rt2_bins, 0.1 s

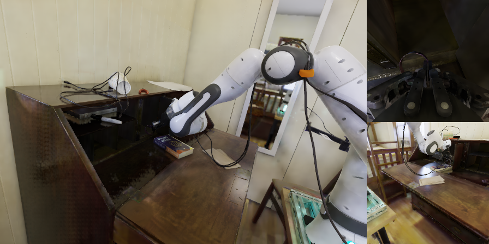R 789 -212 57, 68 -20 -70, -29 -96 0, 4. Camera 341 583 428, 32 -89 -32, -91 -39 17

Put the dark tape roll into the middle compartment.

0 137 125 126 127 128 128 255
